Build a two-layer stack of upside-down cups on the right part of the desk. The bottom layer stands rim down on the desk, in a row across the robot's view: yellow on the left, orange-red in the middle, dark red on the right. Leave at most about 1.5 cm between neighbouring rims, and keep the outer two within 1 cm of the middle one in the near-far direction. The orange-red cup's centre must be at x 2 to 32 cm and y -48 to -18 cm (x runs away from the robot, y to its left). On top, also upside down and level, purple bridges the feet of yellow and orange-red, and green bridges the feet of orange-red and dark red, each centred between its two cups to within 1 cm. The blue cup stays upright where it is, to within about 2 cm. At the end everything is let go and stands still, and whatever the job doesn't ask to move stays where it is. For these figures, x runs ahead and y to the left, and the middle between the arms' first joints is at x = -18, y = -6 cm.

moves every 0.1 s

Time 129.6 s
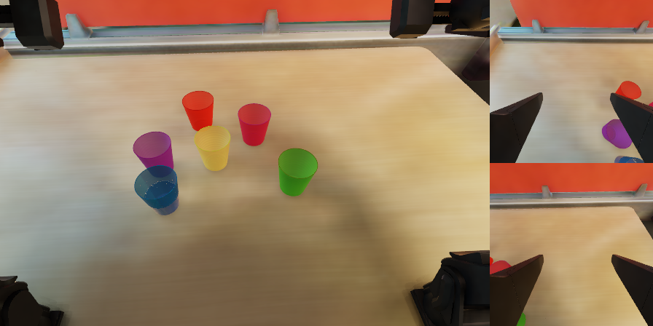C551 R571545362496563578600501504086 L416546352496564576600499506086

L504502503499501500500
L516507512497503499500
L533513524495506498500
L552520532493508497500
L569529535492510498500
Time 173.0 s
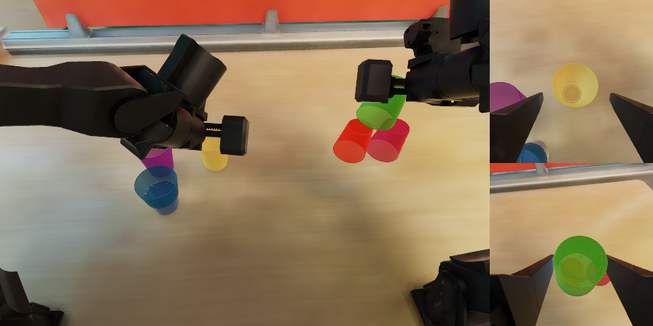C551 R566569355497566575600505499058 L481588342515577562599494484086

R504500501 L500503500
R505501501500500498500 L500502501501501502500
R505500501 L499502501
R505500502 L500502501
R505501502500500499500 L499503500500500502500
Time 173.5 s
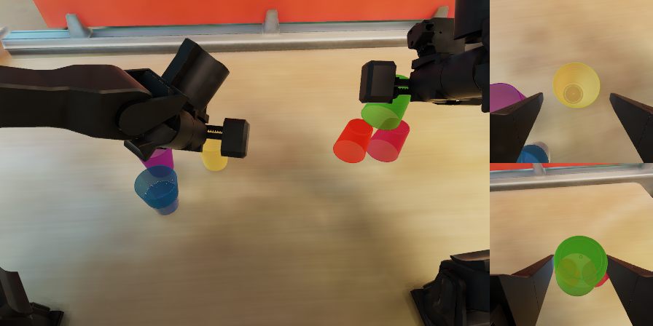C551 R568569355499566575600503499058 L480589342514577562599496483086

R504501501500500498500 L500503500
R504500501 L500502501501501502500
R505501501500500498500 L500502501
R504501501 L499502500
hold
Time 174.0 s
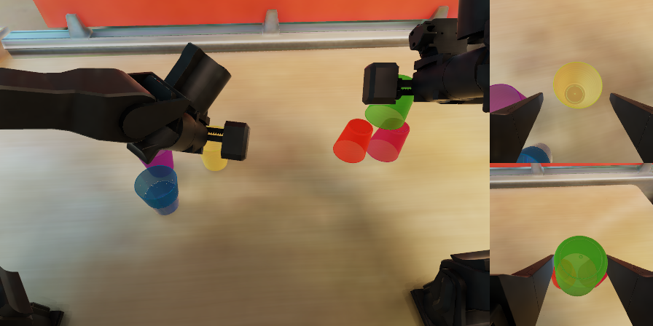C551 R570570356501566575600500499058 L480590342512577563598499483086

hold
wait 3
R501503502 L501505504
R503507504 L502509507
R503509506 L503512509
R503508506 L504511508
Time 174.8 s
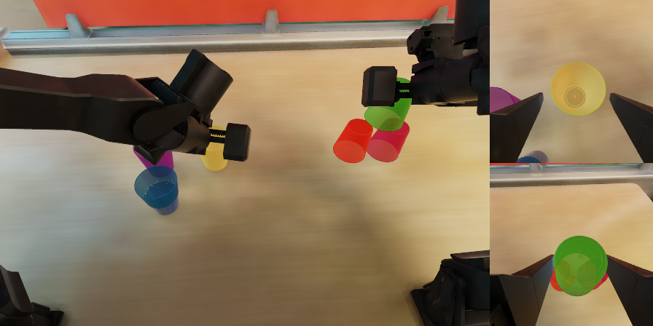C551 R571572357501566575600500499058 L481594345512577563598499483086

R503509505 L503512508500500501500
R503509504 L502512508
R502510503501499500500 L502512509
R502510503 L502512508
R502509503 L502513508
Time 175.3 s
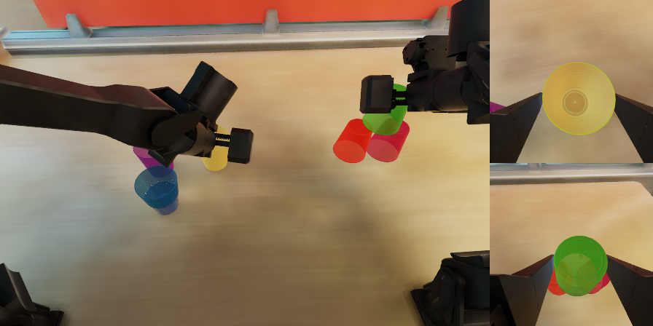C551 R572577359500565576600500500058 L482600349511577563598499483086

R501507502 L501508505
R500502501500500501514 L501503501500500500474
R500500500500500500514 L500500500500500500474
R500499500500500500510 L500499500500500500488
L501499500500500500493
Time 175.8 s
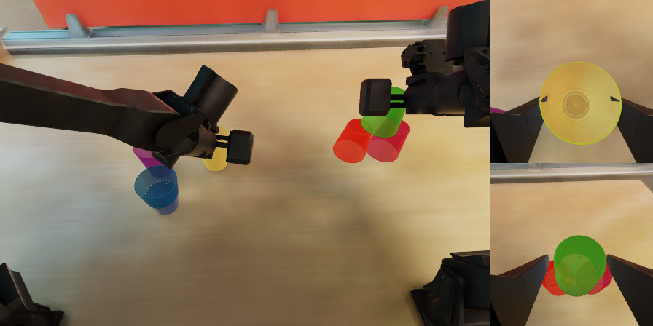C551 R572578359500565576600500500072 L482602349511577563598500483068

L500500500500500500493
L500500500500500500493
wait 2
R500493498 L501489500499499497490
R500485497 L501477500499499494490
R500478495 L503465499498497489490
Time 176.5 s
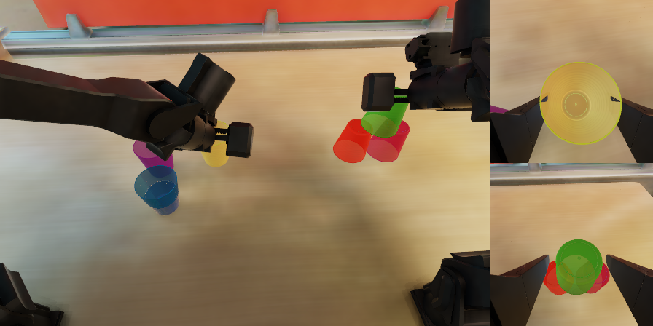C551 R572574359500565576600500500072 L483596349515577562599494484067

R500474494 L505458498497496485504
R489475493499501506500 L505460497496495483500
R478478492497501512500 L504465498496496483500
R470480491496502517500 L504468498496496484490
R469479490496502518500 L505467498496495483490
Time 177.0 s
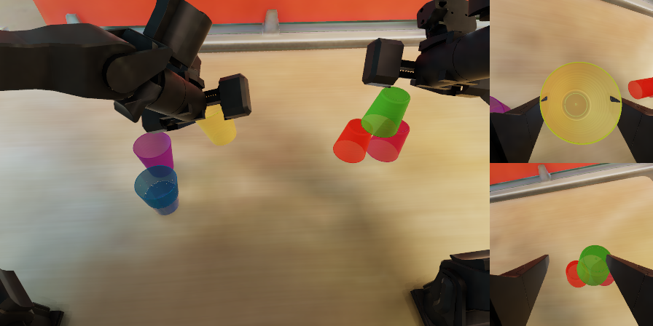C551 R564563355490567573599516498072 L485578349530575559594467494067

R467479490496502519500 L505467498496495483490
R468479491496502519500 L505467497496496483504
R468479490496502519500 L504467497496496483500
R468480490495502519500 L504468497496495483500
R468479490495502519500 L504467498497495483490
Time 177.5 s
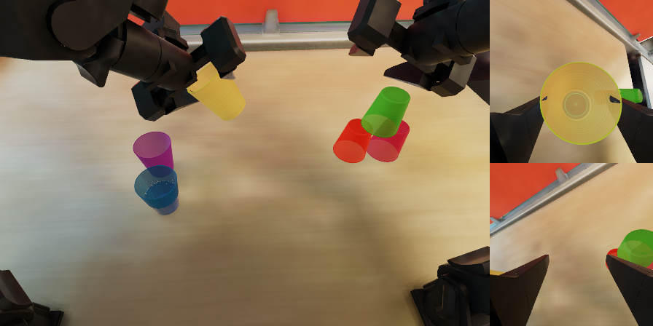C551 R548552350472566570588547491072 L487562348545567558581441505067

R468479491495502519500 L504467498496496484490
R470480491496502519500 L503468498496496483490
R471482492496502519500 L504471498496496483504
R476485493495502519500 L503476498496495483500
R480486494496502519500 L503479498496495483500
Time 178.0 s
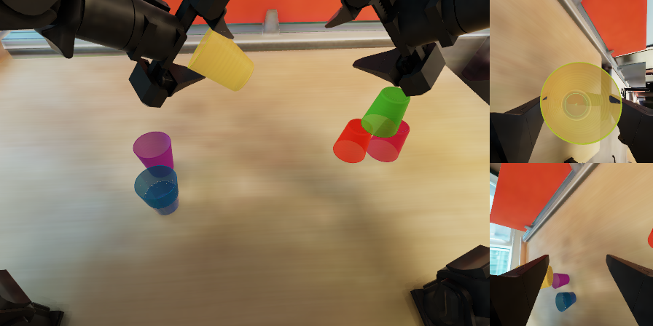C551 R534543347454558567567572484072 L489548348558556559560421516067

R484492495496502519500 L503487498496495483490
R485498495495501519500 L503495499497496484490
R486500496495502519500 L503499499496496484490
R486499496496502519500 L503499499496496483504
R486499495496502519500 L503498498496496483500
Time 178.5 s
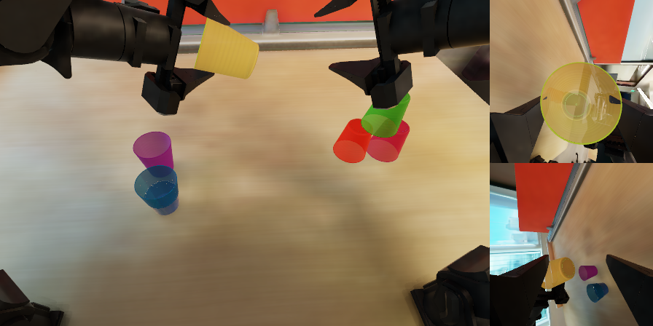C551 R527541345439545566540589476072 L490546347567542562533409526067

R486499495496502519500 L503499498496495483500
R486500495495502519500 L503498498496495483490
R487500495495502519500 L502499499496495483490
R492500497497501512500 L501499500498497490490
R492500497499500506500 L501498499499499495504
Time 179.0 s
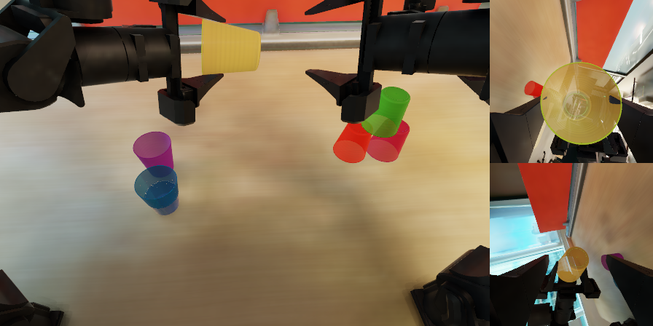C551 R521541342431531565514594470072 L491545347570529565509406533067

R491500497500500502500 L501499499500500498500
R490500496499500503500 L502500499499499497500
R492501498499501503500 L502500499499499497490
R492502498499501503500
R492501497 L501499499500500498490
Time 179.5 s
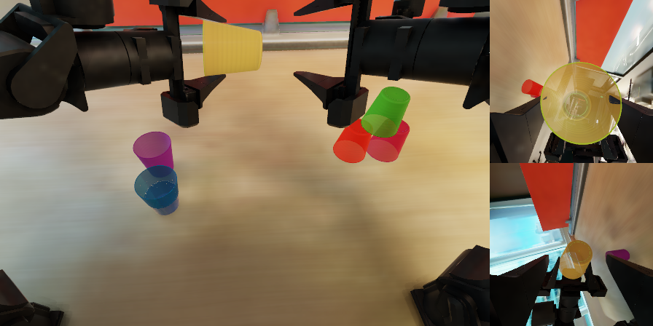C551 R516540341430528565509595469072 L492545347571527566505406533067

R493501499499500502500 L501499499500500498504
R494501499 L501500499499499498500
R495501499499500502500 L501498500500499498500
R495501498499500502500 L502499499500500498490
R495501498
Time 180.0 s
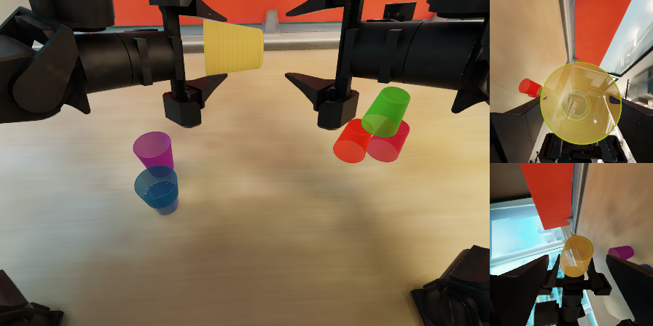C551 R514540340429526565506595468072 L493545346571525566502406533067

R495501499500501502500 L501500499499500498490
R496501499 L501500499499500498504
R496501499
R496501499499500501500 L501500500500499498500
R496501499 L501500499500499498490
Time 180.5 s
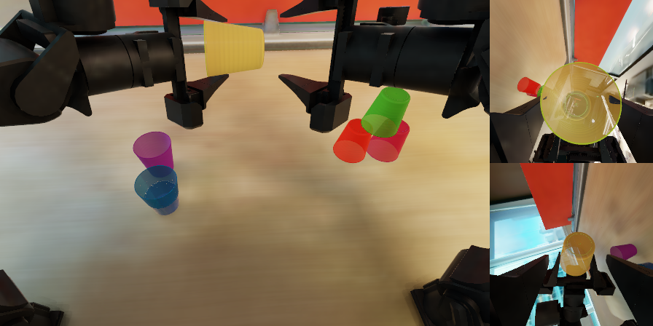C551 R511540339429525565504595468072 L493545346571524566500406534068

R495501499499500502500 L502500499
R495501499 L501500500499500498490
R496500499499500502500 L501499500500500498504
R497501499
hold
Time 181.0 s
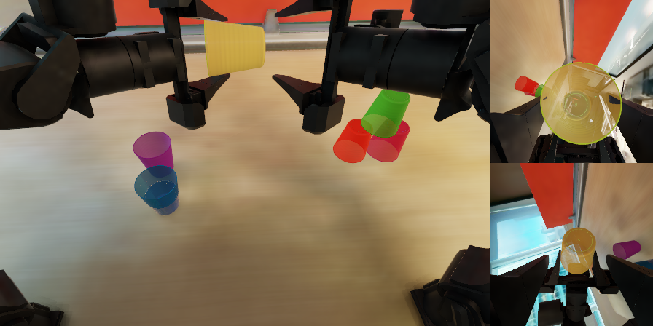C551 R510540339428524565501594467072 L493545346571523566498406534067

L500501500499499499490
hold
hold
L500500500500500500504
hold
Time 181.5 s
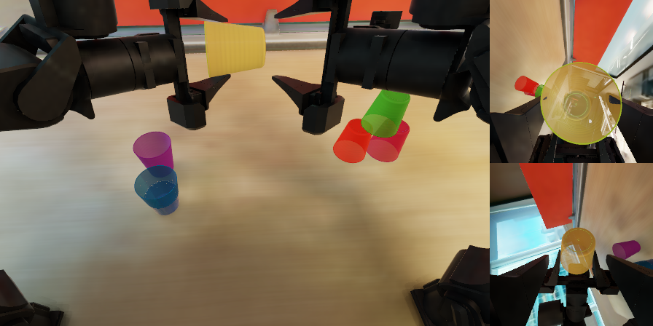C551 R510540339428524565501594467072 L493545346571523567497406535067

hold
R496502504 L503499498500500500490
R492504508 L506497495
R490505510 L507497494
R492503508 L506498495500500500504
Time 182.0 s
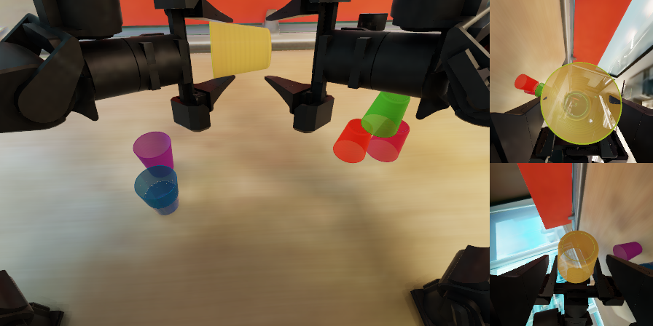C551 R507542341428524565501594467072 L496544344571523566498406534067

R492503507501499500500 L506497495
R491503508 L506497494
R493501505500499501479 L504498496500500500490
R497499501500499501479
R500499500500500500491
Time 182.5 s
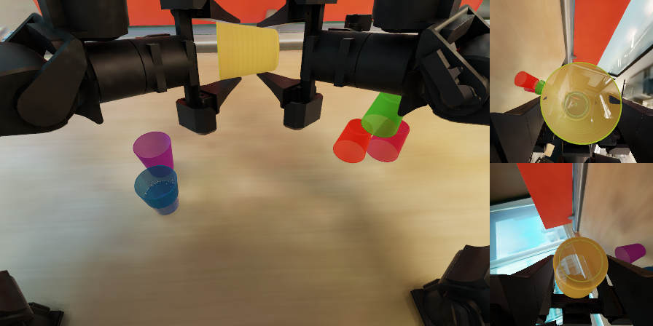C551 R504543344428524565501594467058 L498544342571523566498406534067

R500500500500500500494 L500499500500500499504
R500499500500500500494
R500500500500500500494
R500499500500500500504 L499500500500499500519
L499500501500499500518
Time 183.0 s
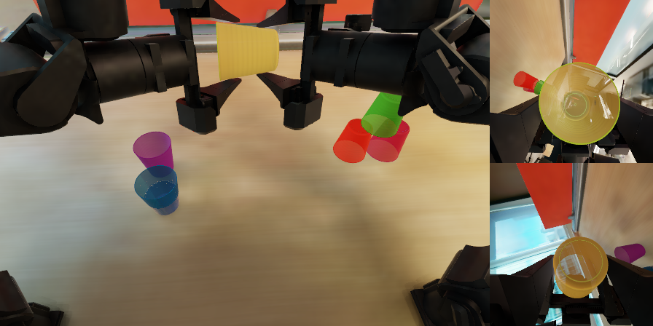C551 R504543344428524565502594467058 L497544343571522567497406534081

R504500500 L493500499500500500512
R509499501 L488500496
R512500501 L485501496
R512500501 L486501497
R507501501 L490500498
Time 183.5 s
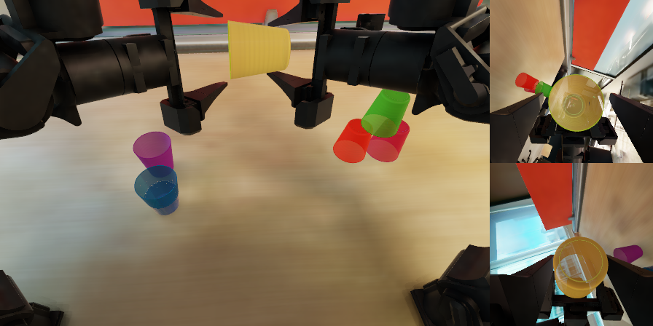C551 R508543345428524565501594467058 L492543342571522567496406535085

R507502501502499495500 L491503498500501506500
R509504501503498490500 L489505497500502511500
R511506501504497485500 L488505496501504515500
R510507501505497483500 L488507497502505518500
R510508502506498481500 L489508498502505519500
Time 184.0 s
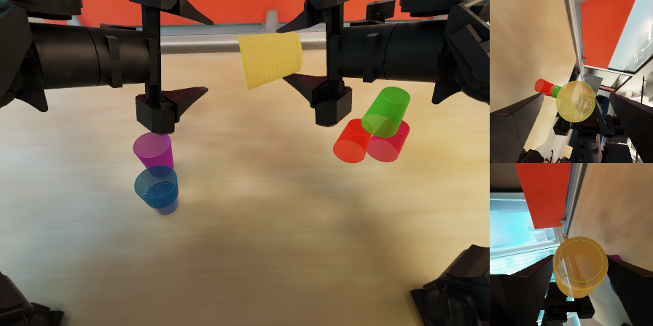C551 R513546345431535564523594473058 L486545340569537563519408533085

R509510503505498481500 L489510498501504519500
R509510503505497481500 L490510498501504519500
R508510503505497481500 L489510499502505519500
R508510503506497481500 L489511499502505520500
R508510503506498481500 L490511499501505520500
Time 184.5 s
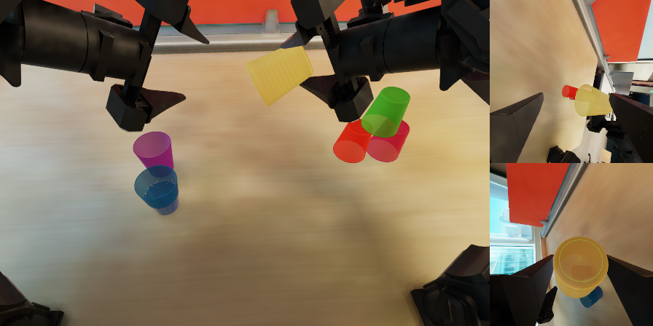C551 R517551346442550564553583483058 L481550339559556558550418528085

R507511503505497481500 L489512499501504520500
R507511503505497481500 L489512499501505519500
R508511503505497481500 L490512499501505519500
R507511503505498481500 L490512499501505520500
R507510503506498481500 L490511499501505520500
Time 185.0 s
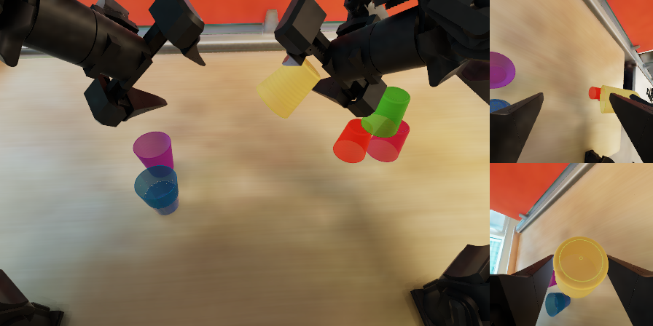C551 R521556348457561566578562493058 L476555338543572554576439521085

R507511503506497481500 L490512499501505520500
R507511502505497481500 L490512499501505519500
R507510503505497481500 L490512500501504519500
R506512502503498487500 L490512500501503514500
R506511503502499493500 L490512500501502508500
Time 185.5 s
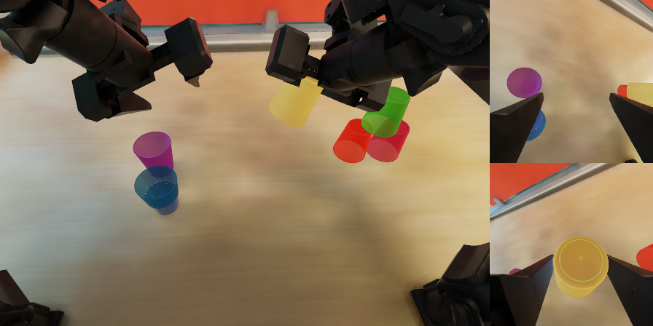C551 R524562349472566569592538501058 L471561338525581553592463515085

R506513503501500495500 L490513499500502505500
R506512503502499495500 L490512499500502505500
R507512503502499495500 L490512500500501505500
R507513503501499495500 L490513500500501505500
R507512503501500495500 L490513499501501505500
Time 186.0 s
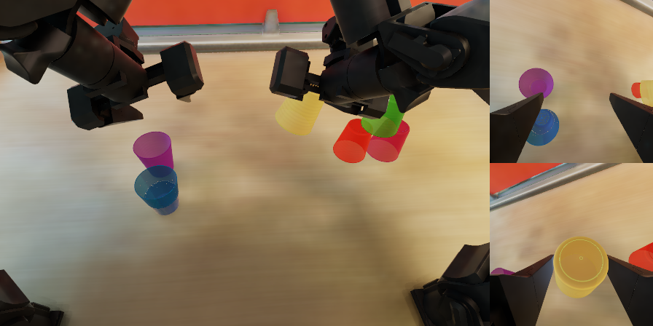C551 R527568350476567570595531503058 L466567338520583552594470512085

R507512503501500495500 L490513499501502505500
R505509502501499497500 L493509500500501504500
R504509502501499497500 L494509500500501504500
R504511502501499496500 L493510500500501504500
R506511502502499495500 L491513500500501505500
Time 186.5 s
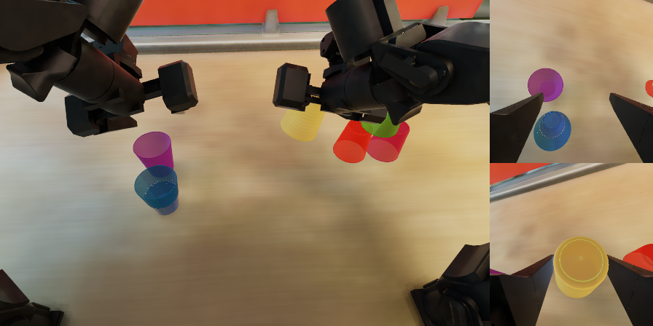C551 R529573351479567571597524505058 L462572338515584552597476510085

R507512502502500495500 L490513500500501505500
R506513503501500495500 L491513500501501505500
R506513503501499496500 L491513500500502505500
R506513503501499495500 L491513500500502505500
R506512503501499495500 L491513500500501505500
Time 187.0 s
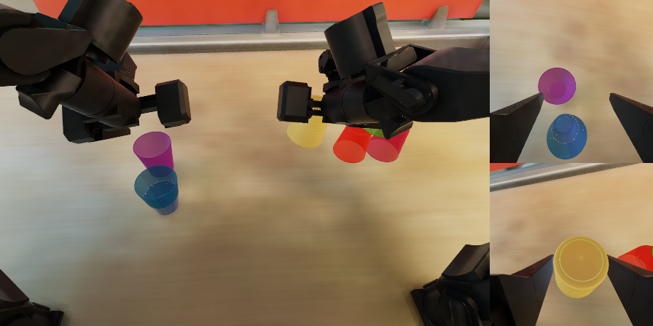C551 R533579352484567573598516507057 L458578338510585552598483508085

R504509501501500497500 L493510499500501504500
R505508501501500497500 L494509500500501504500
R505509501501500497500 L495509501500501504500
R505510501501499496500 L495510501500501504500
R505508502501499496500 L496510500500501503500
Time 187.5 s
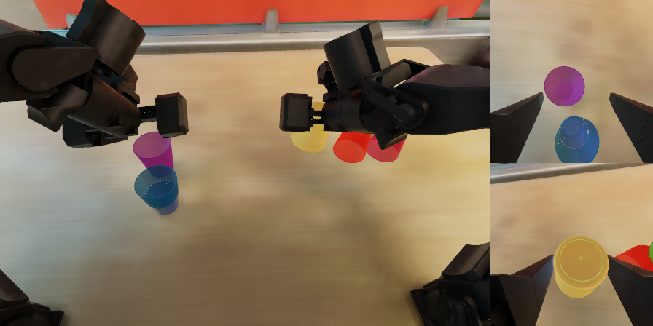C551 R535583353487566574599511508057 L455582338506585552599489506085

R504507502 L496510500500501503500
R504506501501500498500 L496509500500501503500
R504506501500500497500 L496507501500501503500
R503506501 L496506501
R503505501500500498500 L497506500500500503500
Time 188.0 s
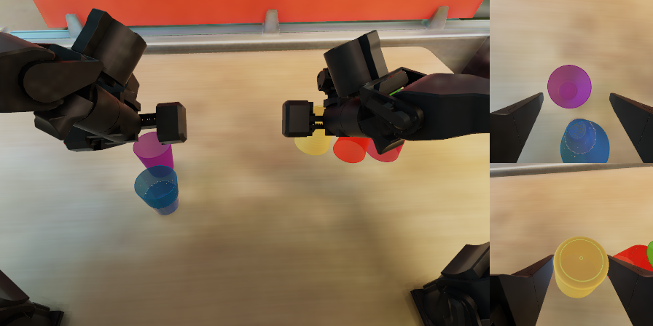C551 R537586354489566574599507508057 L453586338504585552600493505085

R503504500 L498506500
R502504500501499498500 L498505499500501502500
R502504501 L497505500
R502504501501500498500 L497505500500501502500
R502504500 L497504500
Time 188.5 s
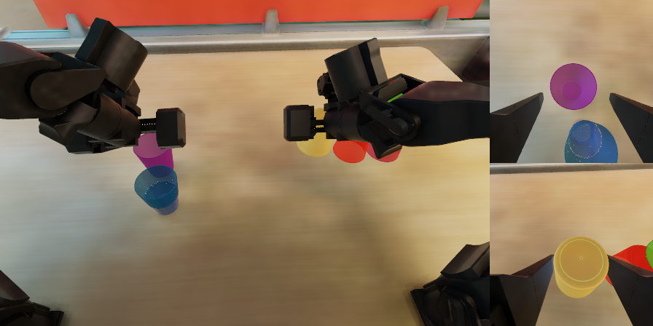C551 R538588354490566575600504509057 L452588339502585553600495505085

R502504500500500498500 L498504500500500502500
R502504501 L498505500500500502500
R502503501501500498500 L498505500500501502500
R503504500 L498505500500501502500
R502504501 L497505500
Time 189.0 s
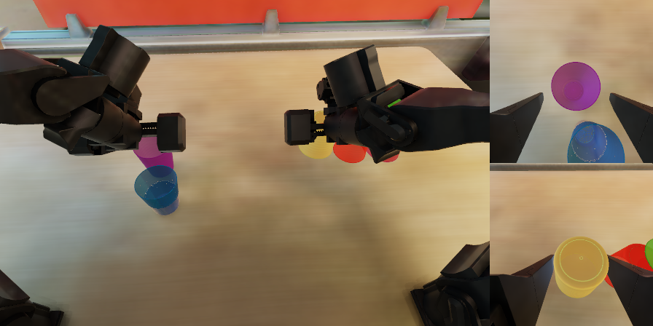C551 R539590354492565575600502509057 L451590339500585553600498504085

R502503501500499499500 L498504500500500502500
L499503500
hold
hold
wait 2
R501503503 L500505503
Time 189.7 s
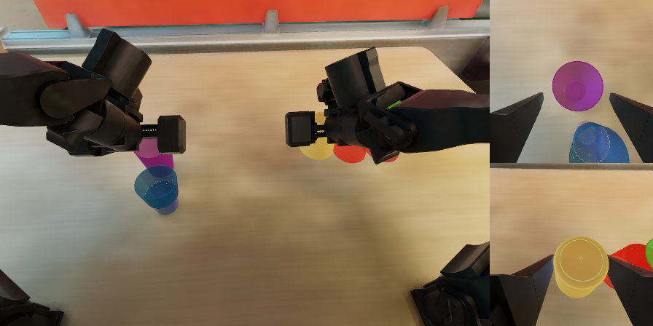C551 R539591354492566575599501510057 L451591339499585553600499504085

R503507505 L500510506
R503509507 L501514507
R503508506 L501512506
R503510505 L501512506
R502511504 L500513506
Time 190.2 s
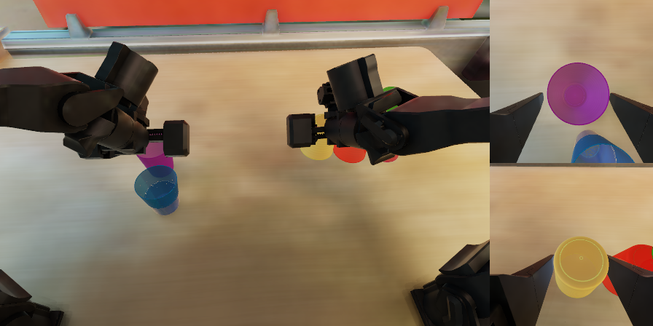C551 R541595357492565575600501510057 L451597342499585553600499504085

R502511504 L500512506
R502510503 L500513505
R502511502 L500513505
R501508501499501500514 L500509503500501500475
R500503501499500500514 L500503501500501500475
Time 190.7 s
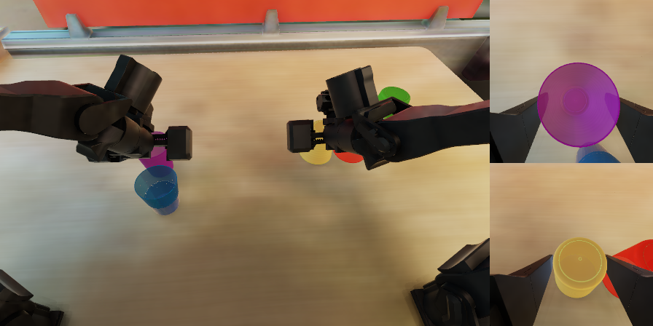C551 R541599358492566575600501509067 L451602345499585553600499503070

R500499501500500500510 L500501499500500500488
L500501499500500500493
L500501499499500500493
L500501499499500500493
hold
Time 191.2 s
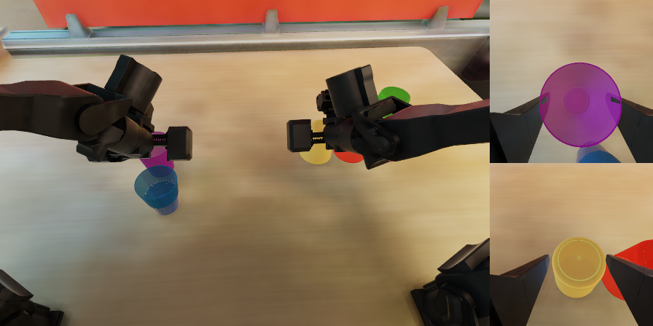C551 R541599358492566575600501509071 L451602344499585553600499503068

hold
R500492499 L502493500500500497490
R501484496 L504485500500499494490
R500475495 L519476503499498489490
R499471494 L532470506498497485504
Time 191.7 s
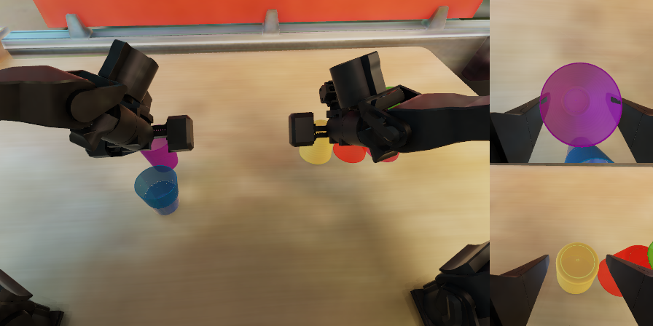C551 R541592357492566575600501510071 L456596345506585552599490505067

R495475495499501506500 L531475505498497483500
R491482495497502511500 L523482503498497482500
R489485495495502516500 L517486503498497483490
R488484495495503518500 L518484504498497483490
R489485496495503519500 L518484503498497483490
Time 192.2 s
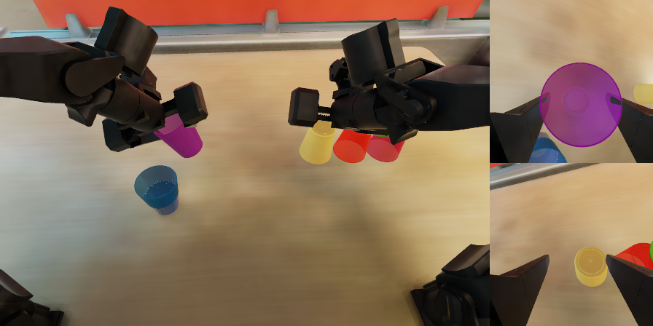C551 R537584355481568571597523504071 L467587347528582550592462512067

R488485496495503519500 L518485503498497483504
R489485496495503519500 L518485503498497483500
R489485496495503519500 L518484504498497483500
R489485496495503519500 L519483503499497483490
R488485495495502518500 L518484503498497483490
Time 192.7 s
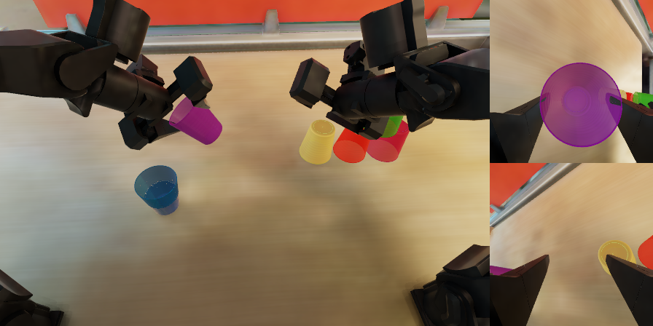C551 R531576353463564567585553496071 L476580349547573550576438519067

R488485495495503518500 L518484503498497483490
R488485496495503519500 L518485503498497483504
R489485496495503519500 L517485503498497483500
R489485495495503519500 L518484503498497483500
R489484495495503519500 L518484503498497483490
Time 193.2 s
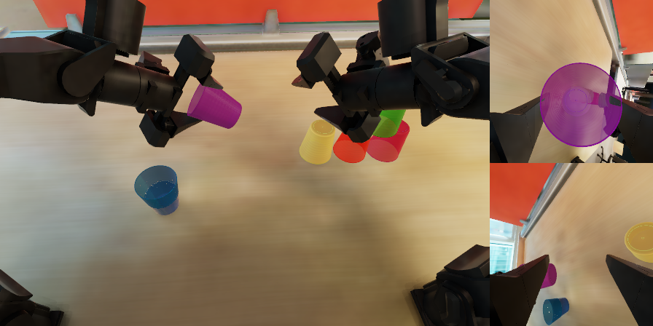C551 R526569351448555565563576486071 L485573351563558551554419525068

R489485496495503519500 L517484503498497483490
R489485496495503519500 L517485503498497483490
R489485495495503518500 L517484503498497483504
R489484495495502518500 L517484503498497482500
R490484496495502519500 L518484502498497482500
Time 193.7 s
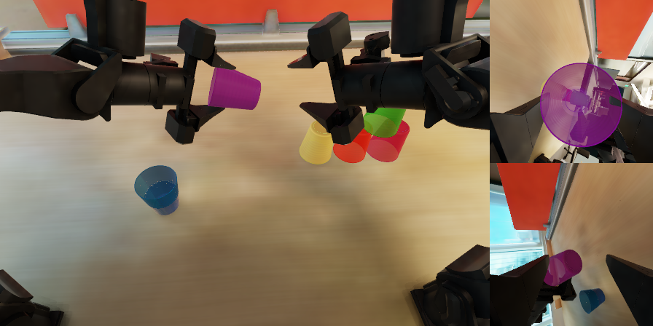C551 R520561349435542564535591476071 L493566352575539554526408530067

R490486495495503519500 L516486502498497483490
R490486496495503519500 L515486502498497483490
R492488496495503519500 L512488503498497483490
R494489498495503519500 L510489502498497483504
R497495498497501511500 L505495501499498490500
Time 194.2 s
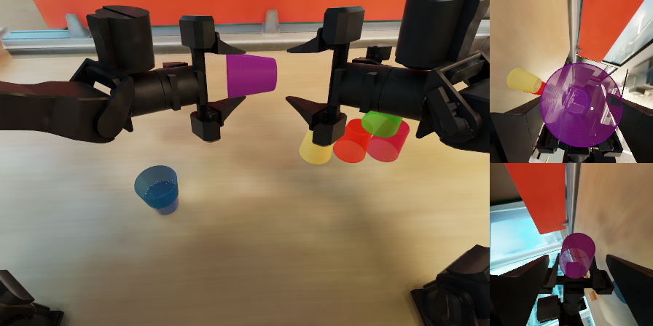C551 R517556347429525565503594467071 L500560353580519557498406534067

R499498499499500504500 L502498500499499497500
L501499500500500500490
hold
L500498501
L500499501500500500504
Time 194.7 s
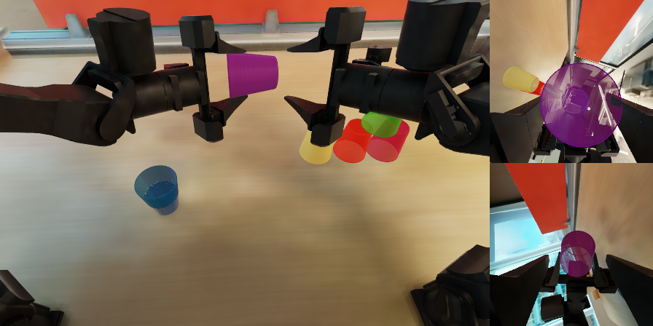C551 R516555347428524565502594467071 L500560353580518558497406534067

hold
hold
L500499500500500500490
hold
R495501503 L504498497
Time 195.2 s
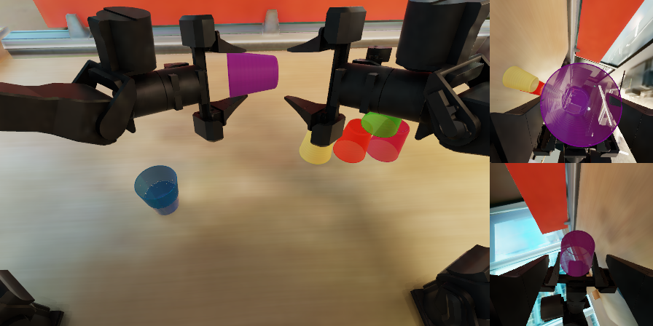C551 R516556347428524565502594467071 L500560353580518557497406535067

R490503507 L507498494500500500504
R488504508 L508497493
R492502505 L505498496
R493501505 L505498496500500500490
R492502507501499499500 L506499495
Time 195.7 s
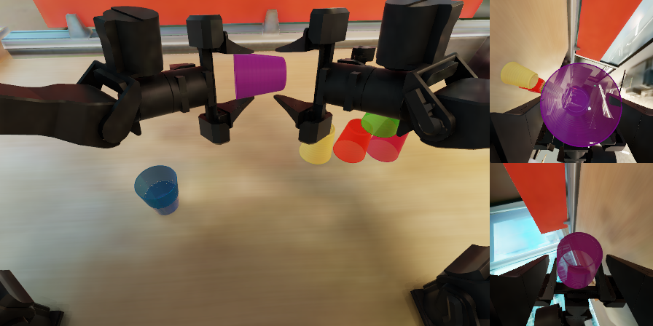C551 R512557350428524565502594467071 L504559351580518557497406534067

R495501505501499499479 L504498496
R498500502500500500479 L501500499500500500504
R500500500500500500491
R500500500500500500494
R500500500500500500494 L500501500500500500490
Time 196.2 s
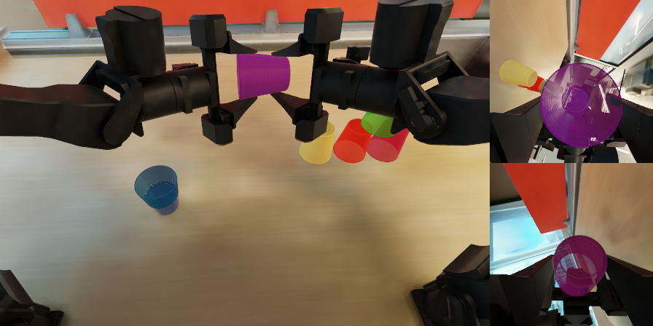C551 R511557351428524565503595468058 L504558350580518557497406534068

R500500500500500500494
R500500500500500500504 L499501500499500500519
L499501500500500500519
R504499500 L493500499500500500514
R509500501500500500490 L488500497
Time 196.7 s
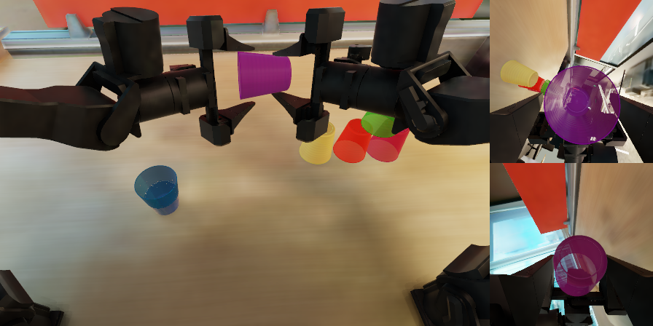C551 R512557351428524565503595468057 L503558350580518558497406534086

R512501501500500500504 L485499496
R511502501 L485500496
R507500500 L490499497
R507501500502499495500 L493499498500498500500
R509501500503498490500 L492499498500497500500
